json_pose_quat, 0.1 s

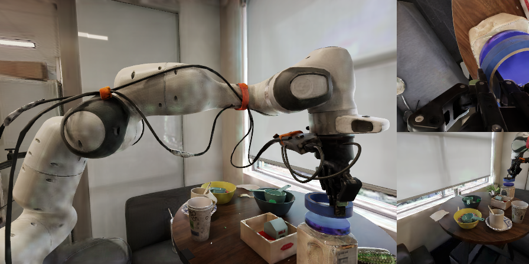R 627 -311 198, 6 -5 -100, 56 83 -1, 13. Camera 169 -554 402, 44 90 -6, 90 -44 -2
{"arm": {"position": [0.627, -0.311, 0.198], "rotation": [0.033, 0.290, 0.956, -0.014], "gripper": 0.013}}

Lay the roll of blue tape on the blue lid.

{"arm": {"position": [0.627, -0.310, 0.181], "rotation": [0.034, 0.290, 0.956, -0.012], "gripper": 0.000}}
